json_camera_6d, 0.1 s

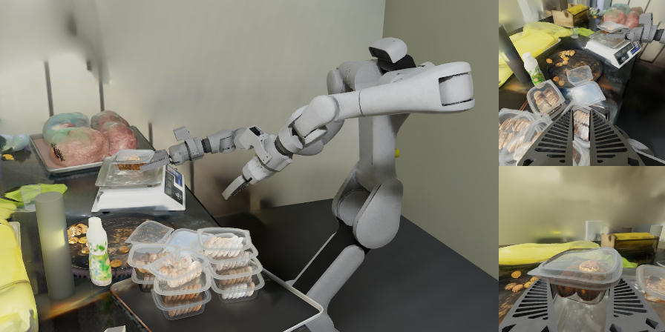R -409 -11 2002, -94 27 -19, -28 -33 90, 107. L -51 74 1483, -57 52 64, 60 -28 75, 28. Base. Camera 859, 0 -94 -34
{"right": {"position": [-0.409, -0.011, 2.002], "rotation": [-0.179, -0.903, -0.390, -0.276, -0.335, 0.901], "gripper": 0.107}, "left": {"position": [-0.051, 0.074, 1.483], "rotation": [-0.566, -0.810, 0.154, 0.600, -0.276, 0.751], "gripper": 0.028}, "base": [0.000, 0.000, 0.000]}

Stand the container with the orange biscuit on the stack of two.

{"right": {"position": [-0.391, -0.005, 1.984], "rotation": [-0.176, -0.900, -0.400, -0.300, -0.338, 0.892], "gripper": 0.067}, "left": {"position": [-0.051, 0.074, 1.483], "rotation": [-0.565, -0.811, 0.154, 0.600, -0.275, 0.751], "gripper": 0.030}, "base": [0.000, 0.000, 0.000]}
